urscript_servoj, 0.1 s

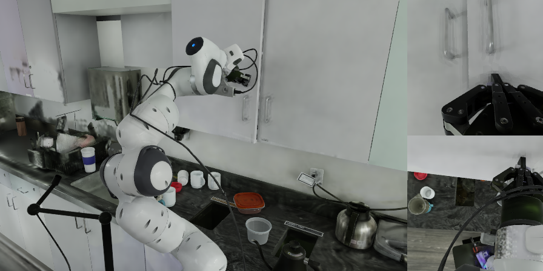R joints -36 -42 20 -112 6 135 9, 488 -53 711, 83 -34 -45, 39 92 3, 0. Camera -708 -267 887, 90 30 -31, 31 -95 0
servoj([-0.6207, -0.7370, 0.3554, -1.9490, 0.0978, 2.3644, 0.1617])
rq_move(255)

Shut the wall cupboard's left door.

servoj([-0.6347, -0.6880, 0.3886, -1.9299, 0.0733, 2.4028, 0.1558])
